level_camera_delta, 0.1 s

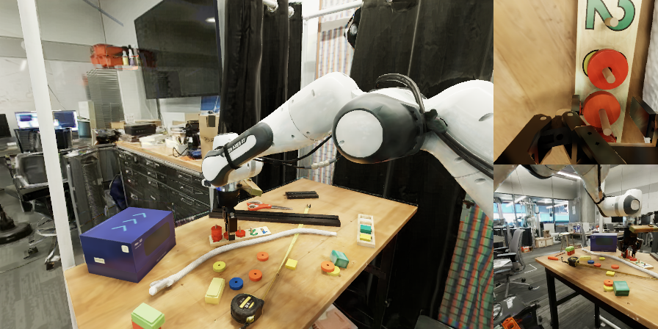R -71 445 757, 1 100 -1, 26 -1 -97, 51. Camera 470, -1 25 97, 100 3 0

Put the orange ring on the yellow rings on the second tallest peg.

R501498499500500500499
